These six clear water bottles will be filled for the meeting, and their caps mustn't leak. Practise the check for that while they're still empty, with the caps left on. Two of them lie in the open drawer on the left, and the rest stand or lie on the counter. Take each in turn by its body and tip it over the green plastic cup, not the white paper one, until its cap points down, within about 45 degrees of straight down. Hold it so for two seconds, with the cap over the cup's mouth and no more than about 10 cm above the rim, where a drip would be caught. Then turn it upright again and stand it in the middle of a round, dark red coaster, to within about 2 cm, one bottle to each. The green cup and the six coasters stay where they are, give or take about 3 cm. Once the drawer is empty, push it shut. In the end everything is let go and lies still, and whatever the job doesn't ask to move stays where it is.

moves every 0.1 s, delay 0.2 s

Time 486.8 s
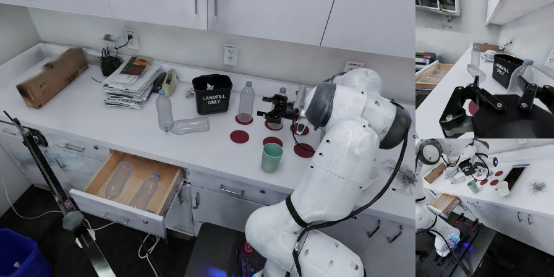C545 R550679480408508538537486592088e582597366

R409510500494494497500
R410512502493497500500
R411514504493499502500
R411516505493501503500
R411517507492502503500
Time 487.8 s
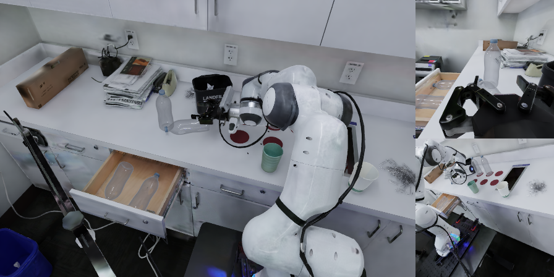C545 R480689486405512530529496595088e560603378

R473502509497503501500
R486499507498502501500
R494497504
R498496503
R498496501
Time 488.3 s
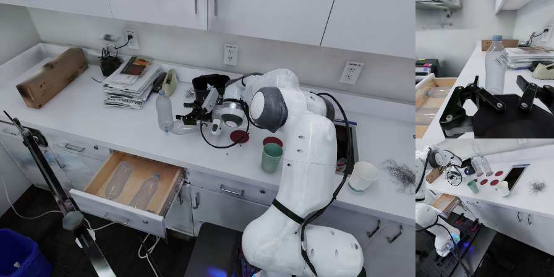C545 R467693489406512532532499595088e554608381

R498496500
R498496500
R499496499
R500496499
R501497499
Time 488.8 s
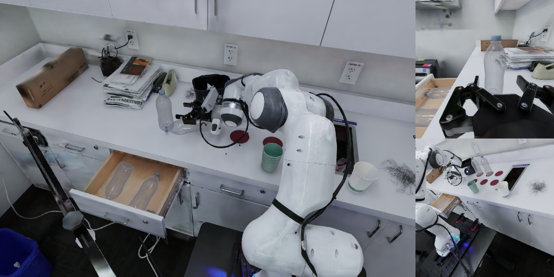C545 R466692490406512533533500594088e554608382

R501498499
R501499498
R500500498
R500500497
R500500497
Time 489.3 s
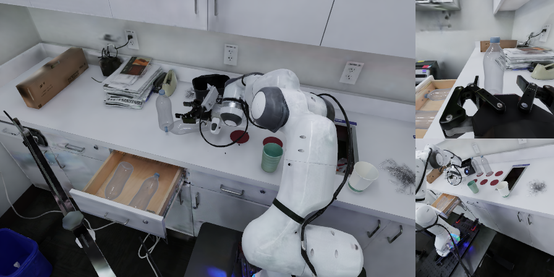C545 R466691490406511533533501594088e554608382

R496501499499500497500
R491501500498499495500
R478501505497499491500
R466500510497498488500
R457502513498498490500
R454505514500498494500
R460509514
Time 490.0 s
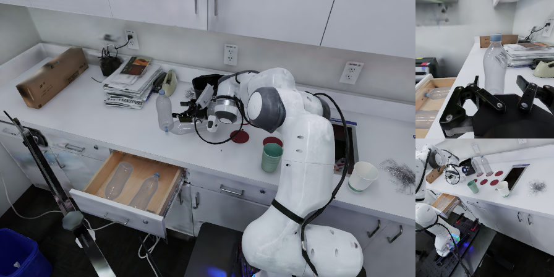C545 R461692492407519533534502594088e551608382

R467515516
R478516515
R484515514
R490512511
R494509509
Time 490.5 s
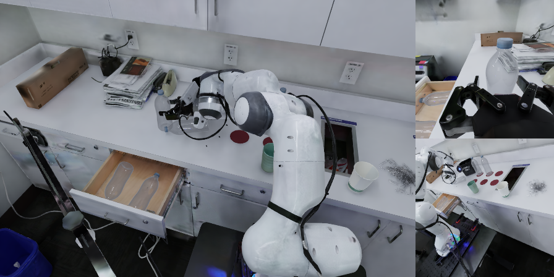C545 R447692494408522532533501594088e543612383

R496507507
R496506506
R497506504
R497505502
R498503501
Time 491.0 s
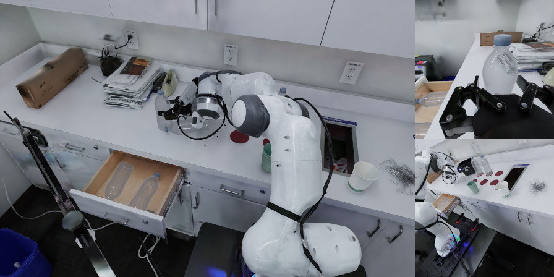C545 R446694496408522532533500594088e542615385

hold
R500499500500500501460
R500499500500500501460
R500499499499500501460
R500499499499500501460
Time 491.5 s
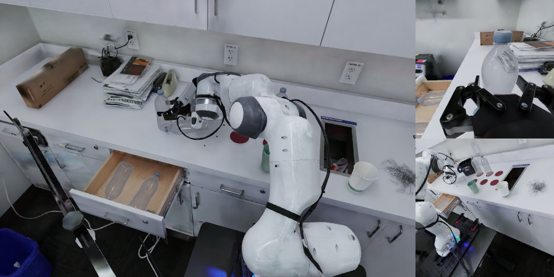C545 R445695497408523532533500595080e540616385

R500494499500500501460
R500488499500500500460
R503472500503499501460
R507457500506498502490
R516449494519492501490
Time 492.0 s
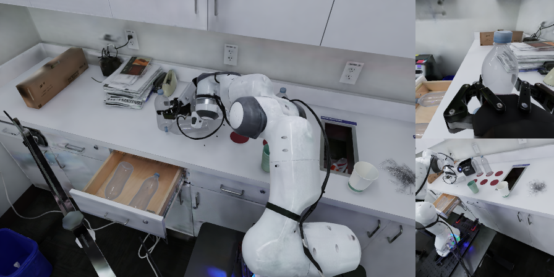C545 R445695498408522532533500594069e541616385

R524446487532486500490
R538451476542482499490
R549458465547480498490
R558464455549480498490
R563467448550481499490
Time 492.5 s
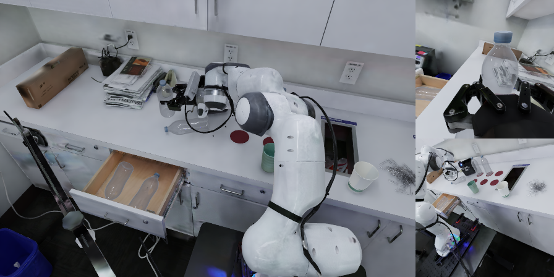C545 R451678498404513525521471593069e546611383

R567470443550482499490
R569471440550483500490
R571474441550486499490
R572476443550488499490
R575479446551490499490
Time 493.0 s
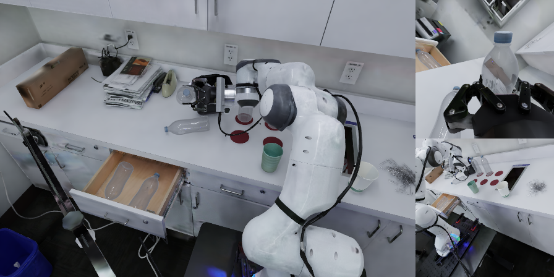C545 R476668485400504507501421562069e560604378

R577480448552492499490
R577482451551494499490
R576483453550495499490
R575484453550496500490
R575485453551497501490
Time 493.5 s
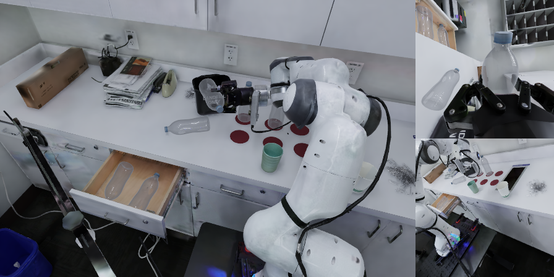C545 R506663470400505498495400505069e572597370

R574488452550500503490
R574490452549502506490
R570493451547506509490
R567495451545508512490
R556496456540510512490
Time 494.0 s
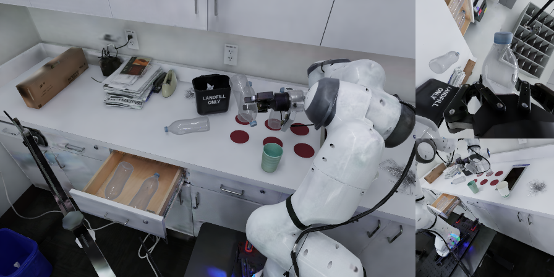C545 R537661457400505500496414448069e581592360

R545496461535510511490
R529495472527508509490
R516494480521507507490
R504493488515504505490
R498491493511503504490
